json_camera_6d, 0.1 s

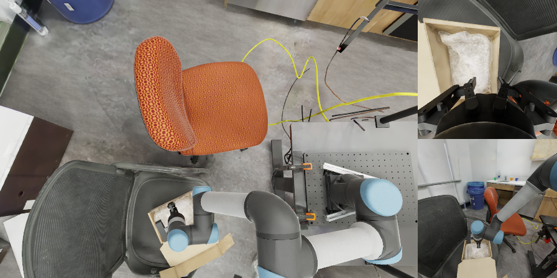R -159 343 1226, -16 -12 98, -40 -90 -18, 54. Camera 1868, 0 -15 -99
{"arm": {"position": [-0.159, 0.343, 1.226], "rotation": [-0.902, 0.422, -0.090, -0.403, -0.898, -0.177], "gripper": 0.054}}

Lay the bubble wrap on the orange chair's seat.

{"arm": {"position": [-0.163, 0.352, 1.242], "rotation": [-0.906, 0.415, -0.087, -0.394, -0.899, -0.191], "gripper": 0.054}}
